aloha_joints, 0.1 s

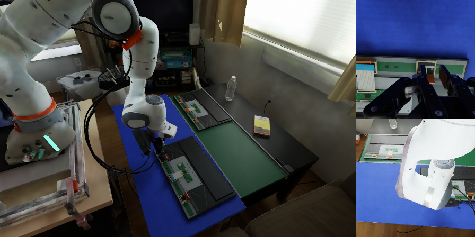R joints -9 59 4 -134 12 193 -24, 391 -48 86, -1 1 -100, -8 100 1, 27. Camera 236 -642 856, 30 69 -66, 92 -40 0
[-0.152, 1.027, 0.063, -2.339, 0.206, 3.360, -0.411, 0.31]

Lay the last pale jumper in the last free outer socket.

[-0.157, 1.098, 0.066, -2.272, 0.214, 3.383, -0.391, 0.00]
